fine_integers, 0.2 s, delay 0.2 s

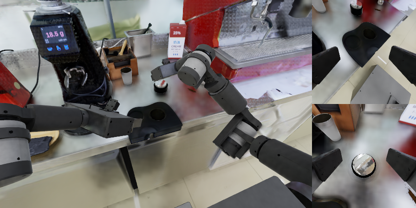R 690 -254 86, 75 11 -65, 14 -99 0, 82. L 469 -44 102, 39 -61 -69, -74 -66 16, 86. Base. Head -20 44. Camera 143 -28 468, 68 -24 -69, -34 -94 0
68968,-25358,8607,-27952,-2038,-12847,8227,46898,-4390,10244,23472,-9582,8928,8600,0,0,0,-3442,7669

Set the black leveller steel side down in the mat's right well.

68389,-26223,8402,-28070,-1971,-12640,8258,46909,-4392,10242,23472,-9575,8931,8600,-13,-10,-2,-3417,7646
